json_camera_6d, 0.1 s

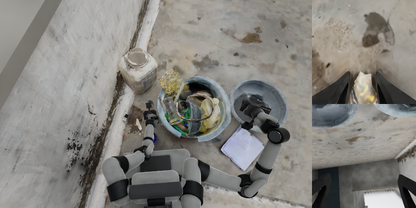R 516 2 941, 19 -47 86, -93 -36 1, 89. L -56 65 1466, -10 -31 95, 99 -14 6, 35. Camera 1404, -1 -36 -93
{"right": {"position": [0.516, 0.002, 0.941], "rotation": [-0.305, 0.808, 0.504, -0.934, -0.358, 0.009], "gripper": 0.089}, "left": {"position": [-0.056, 0.065, 1.466], "rotation": [-0.109, -0.942, -0.318, 0.989, -0.135, 0.060], "gripper": 0.035}}

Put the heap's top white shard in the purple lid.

{"right": {"position": [0.516, 0.002, 0.941], "rotation": [-0.305, 0.808, 0.504, -0.934, -0.358, 0.009], "gripper": 0.090}, "left": {"position": [-0.056, 0.065, 1.466], "rotation": [-0.109, -0.942, -0.318, 0.989, -0.135, 0.060], "gripper": 0.040}}
